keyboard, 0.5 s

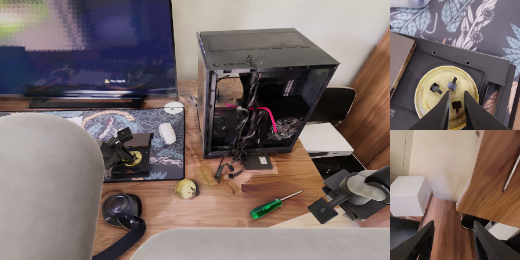R 379 501 215, 20 98 8, -41 1 91, 42. L -237 582 422, 59 77 24, 39 -1 -92, 15. Base. Camera 616, 0 71 70, 100 0 0

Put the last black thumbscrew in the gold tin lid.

R> x1 L> d8 r20 w6 i1 e1 l1
